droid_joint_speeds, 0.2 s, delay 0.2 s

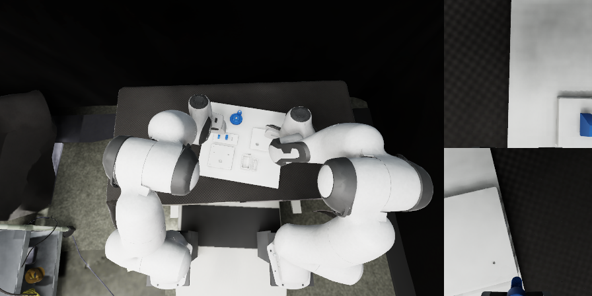R joints -23 14 20 -148 -20 158 84, 433 -249 94, -4 -4 -100, -40 -92 5, 11. L joints -16 26 1 -131 -2 157 41, 507 114 70, 0 0 -100, -16 -99 0, 26. Camera 48 29 1173, 32 0 -95, 0 -100 0

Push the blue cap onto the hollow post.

[0.21, 0.02, 0.03, 0.05, 0.01, -0.09, 0.43, 1.00, 0.17, -0.01, 0.01, -0.03, -0.01, 0.02, 0.18, 0.60]
